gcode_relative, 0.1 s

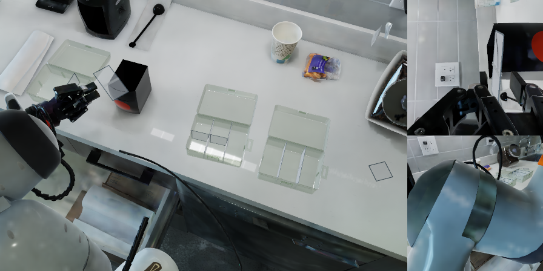R 524 194 132, 67 -74 -6, -3 5 -100, 30. Camera -1 -151 962, 45 4 -89, 9 -100 0

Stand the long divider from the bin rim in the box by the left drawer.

G91 G1 X0.0 Y0.0 Z0.0 A0.2 B0.1 C0.0 S30.4
